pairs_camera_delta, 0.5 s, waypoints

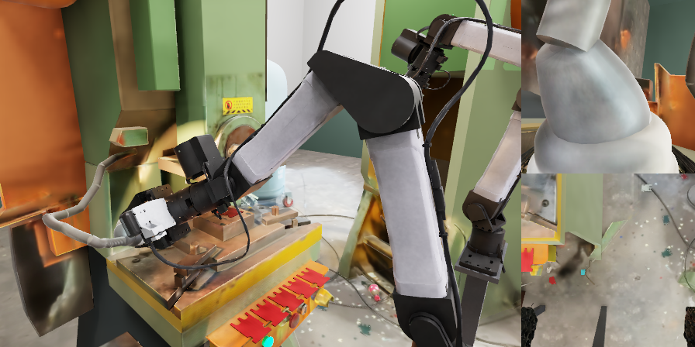R 364 -156 856, -36 77 53, 67 -19 72, 94. L -241 105 577, -89 41 21, -42 -91 -2, 63. Camera 384, 0 -96 -26

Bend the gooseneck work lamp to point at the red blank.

R: position x=+0 y=+0 z=+0 | L: position x=+4 y=+14 z=+3 rotation rx=-11.7 ry=+3.8 rz=-0.6 grip=-17
